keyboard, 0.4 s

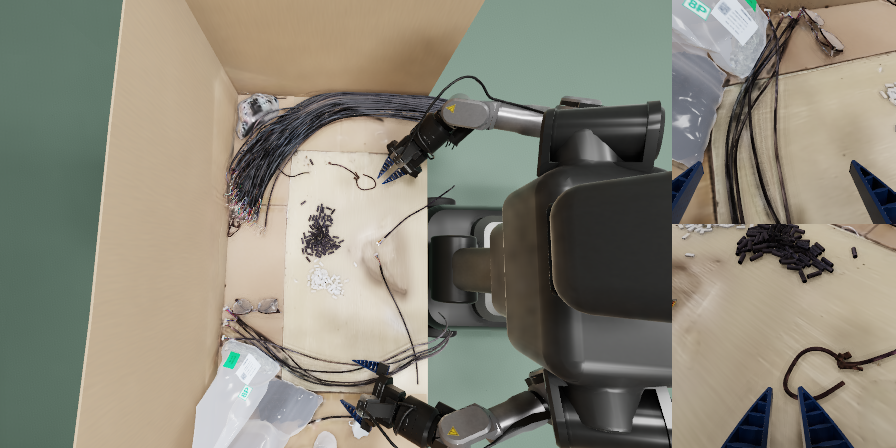R 155 1052 242, -59 62 -52, -66 0 75, 18. L 51 966 -316, -78 57 25, 30 -1 95, 101. Camera 1096, 1 100 10, 100 -1 0

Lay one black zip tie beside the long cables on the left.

R> a1 f2 s2 x1
